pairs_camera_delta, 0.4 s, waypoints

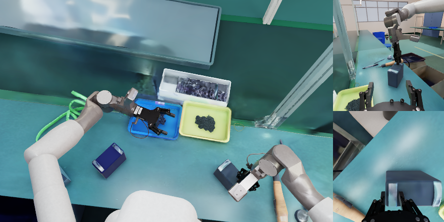R 299 286 1115, -16 51 84, -62 -71 32, 29. L 7 49 1083, 92 36 -15, -39 83 -40, 70. Camera 1245, 2 -42 -91

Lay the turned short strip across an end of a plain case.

R: position x=+6 y=-20 z=-24 rotation rx=-0.3 ry=+3.6 rz=+6.6 grip=-1 | L: position x=+0 y=+0 z=+0 grip=-1
